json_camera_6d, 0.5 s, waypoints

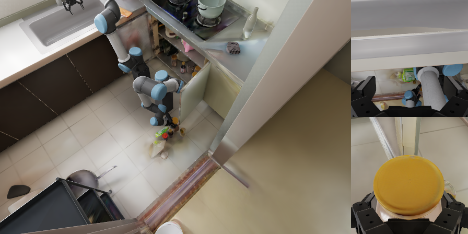R -8 51 1876, 64 4 77, 44 80 -40, 72. L -783 -849 1532, 34 67 66, 77 -60 22, 85. Camera 1486, 0 -45 -89
{"right": {"position": [-0.008, 0.051, 1.876], "rotation": [0.632, -0.599, -0.492, 0.443, 0.800, -0.404], "gripper": 0.072}, "left": {"position": [-0.783, -0.849, 1.532], "rotation": [-0.541, -0.432, 0.721, 0.770, -0.598, 0.220], "gripper": 0.085}}

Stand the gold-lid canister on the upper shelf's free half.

{"right": {"position": [-0.023, -0.004, 1.797], "rotation": [0.633, -0.599, -0.491, 0.444, 0.800, -0.405], "gripper": 0.032}, "left": {"position": [-0.783, -0.849, 1.532], "rotation": [-0.542, -0.432, 0.721, 0.770, -0.598, 0.220], "gripper": 0.085}}
